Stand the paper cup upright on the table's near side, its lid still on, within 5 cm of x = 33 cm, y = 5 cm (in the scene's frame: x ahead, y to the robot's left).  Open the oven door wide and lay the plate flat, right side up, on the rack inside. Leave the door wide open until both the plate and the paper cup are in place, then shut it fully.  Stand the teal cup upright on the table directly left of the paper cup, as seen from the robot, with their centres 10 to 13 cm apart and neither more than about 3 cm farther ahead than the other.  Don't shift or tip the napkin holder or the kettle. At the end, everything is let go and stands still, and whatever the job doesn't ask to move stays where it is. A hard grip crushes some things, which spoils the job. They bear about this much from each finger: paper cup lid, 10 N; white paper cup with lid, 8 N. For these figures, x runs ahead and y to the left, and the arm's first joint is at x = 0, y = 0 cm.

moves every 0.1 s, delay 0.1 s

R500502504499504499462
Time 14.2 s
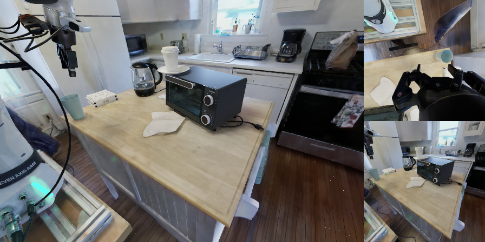C532 R378539407469595500431478568087e363445295

R500504509498508499462
R500508517496515497467
R499512524495520496477
R499514530494523496487
R500514533493525496500
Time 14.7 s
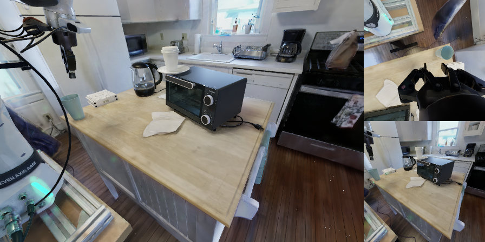C532 R378542411473596501442483580050e363445299

R501512535493526496500
R501512536492527497500
R499512535492527497500
R498512534492526496500
R496512532492526496500
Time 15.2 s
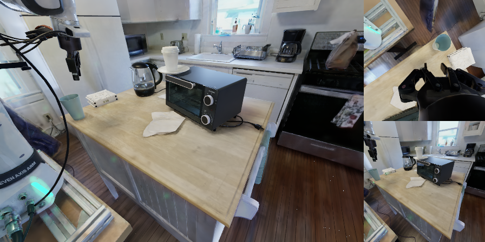C532 R377546421477597502467491594050e364443308

R494512531492526495500
R492512529492526495500
R490512528492526495500
R487511526493526495500
R484511525493526495500
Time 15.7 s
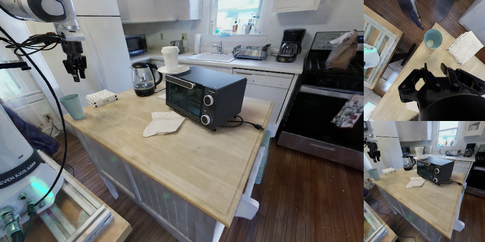C532 R372551429484599499502501600050e366441319

R481511523493526495500
R479511522493526495500
R478511521493526495500
R479510520493525496500
R484508517495519497500
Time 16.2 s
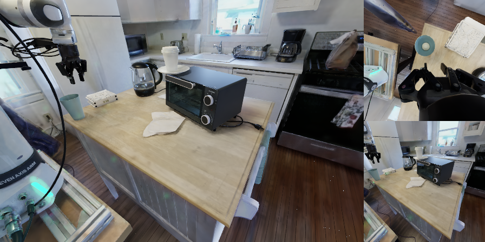C532 R364555434489599496531508595050e368441326

R487506516496516498500
R489505515496514498500
R491504514496513498500
R491504512497511498500
R493503510497509499500
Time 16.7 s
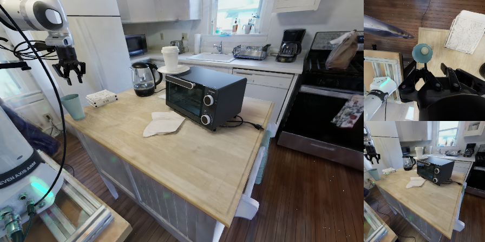C532 R358558437491599493549510587050e370442333

R494502510497509499500
R494502510497509498500
R493502509497509498500
R494501508497506499500
R496500506498504500500
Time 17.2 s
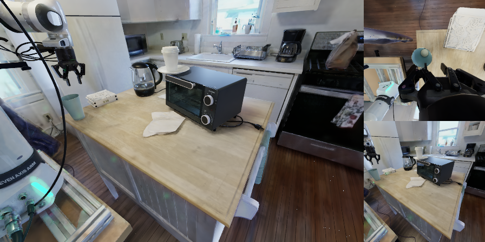C532 R356559438492599492558511581050e372442336

R499499505498502500500
R500498504
R500498504
R501498504
R501498503
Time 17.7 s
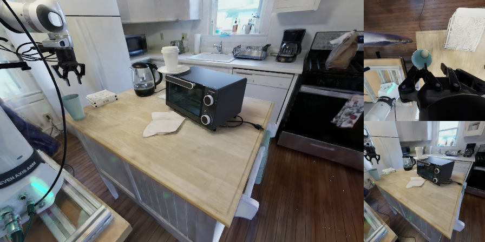C532 R355560439492599492559512580050e373443338

R501499502
hold
hold
hold
hold
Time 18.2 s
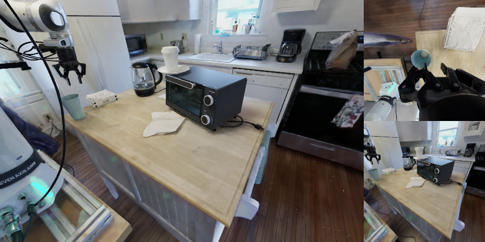C532 R355559440491599490560513579050e374443339

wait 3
R499509498
R498518497
R497530496
R496539496
R495543497
R495542497
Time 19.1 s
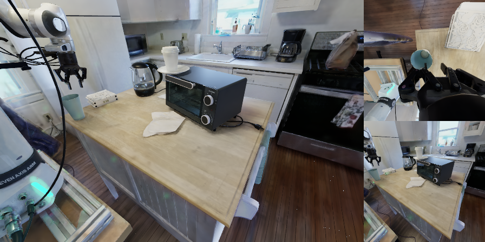C532 R355566439492599489560514579050e376444342

R494539498
R494535498
R495525499
R496515500
R498508501502501500460
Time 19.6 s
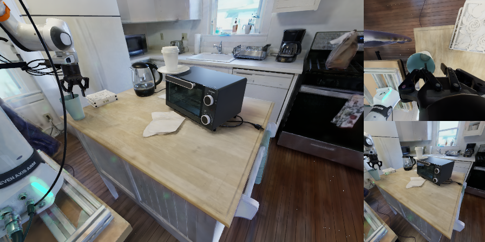C532 R353578438492599488560515579050e380446349

R499505501503501499460
R499504501503500499460
R499504500502500500464
R500504499502500500475
R502503499501500500485
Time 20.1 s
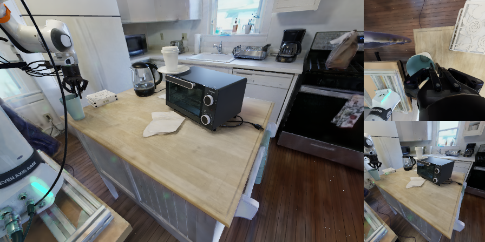C532 R353579438492599490560513579005e380446349

R502501499501500500495
R501501498
R501501498
R502501498
R502501498
R501501498
R502501498
R502501498
R502489498
R502477498
R513462492500503500497
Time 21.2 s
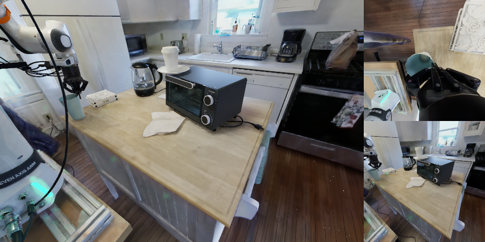C532 R353579439492599490560513579003e379446348

R524450485500504500497
R536457479499504500497
R544469474500504500497
R546483469499504500497
R534491473
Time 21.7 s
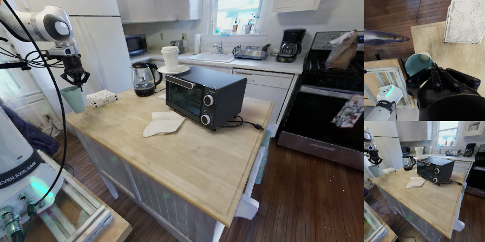C532 R363567436492599492565511575003e374443338

R533494473499503501497
R533494474499503502497
R538494472499503502497
R530494477
R530498477500502502497
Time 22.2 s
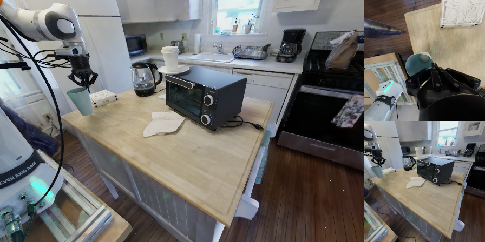C532 R379567427493599492570511570003e371441331

R529502477500503502497
R526503479500503502497
R520510485
R512515491
R506517494
